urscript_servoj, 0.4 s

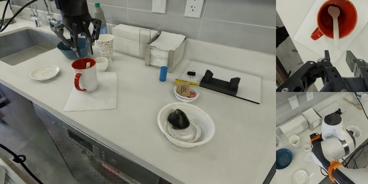R joints -27 -24 23 -151 10 128 100, 398 -31 176, 0 -1 -100, 93 -36 0, 36. Camera 84 -421 396, 66 41 -63, 52 -85 0
servoj([-0.4793, -0.4164, 0.4100, -2.6307, 0.1761, 2.2410, 1.7437])
rq_move(152)

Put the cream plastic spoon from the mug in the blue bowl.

servoj([-0.4928, -0.3890, 0.4203, -2.6054, 0.1780, 2.2455, 1.7953])
rq_move(151)
